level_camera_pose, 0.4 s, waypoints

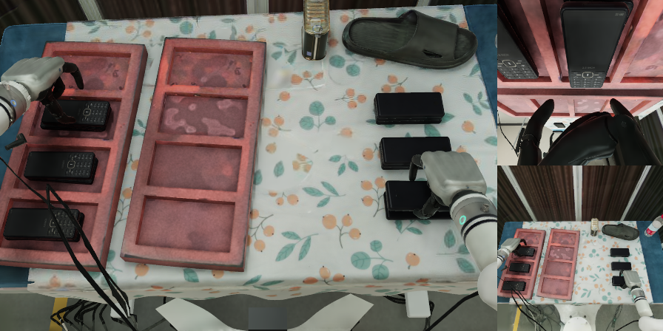R 256 837 338, -58 82 1, 0 -1 100, 54, tips -36 88 123, -51 132 138, -41 82 79, -53 83 61, -69 81 50. L -357 790 513, 62 78 -4, 7 0 100, 67, tips 36 84 124, 57 139 138, 53 77 89, 60 78 64, 75 77 52. Camera 890, -4 90 43, 100 4 0
R564709334442582501500499600054t500500500i500500500m500500500r500500500l500500500 L411697378562578496507500600067t500500500i500500500m500500500r500500500l500500500

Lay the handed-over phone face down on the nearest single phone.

R565716334447585501501499600038 L403706381542591496507501600074i500499500
